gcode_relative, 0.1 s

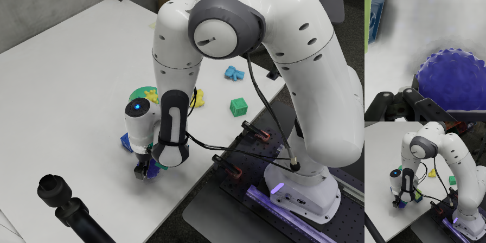R 410 206 36, 0 0 -100, -34 94 0, 76. Camera 2 508 955, 39 -47 -79, -77 -64 0

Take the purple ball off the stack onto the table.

G91 G1 X0.0 Y0.0 Z0.0 A0.0 B0.0 C0.0 S41.6
